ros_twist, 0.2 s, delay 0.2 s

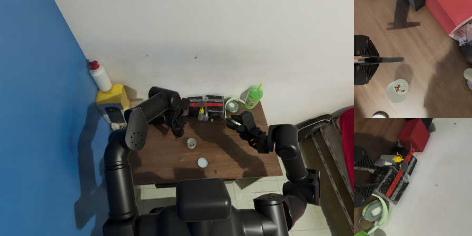R 480 -239 233, 75 25 -62, 43 -89 16, 25. L 461 40 132, -4 3 -100, -59 -81 0, 10. Camera 8 60 1146, 48 -2 -88, -7 -100 -1

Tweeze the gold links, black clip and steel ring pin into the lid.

right_twist: {linear: {x: -0.003, y: 0.012, z: 0.001}, angular: {x: -0.16, y: 0.23, z: 0.23}}
right_gripper: {position: 0.024}
left_twist: {linear: {x: -0.009, y: -0.101, z: 0.001}, angular: {x: -0.27, y: -0.33, z: 0.15}}
left_gripper: {position: 0.005}
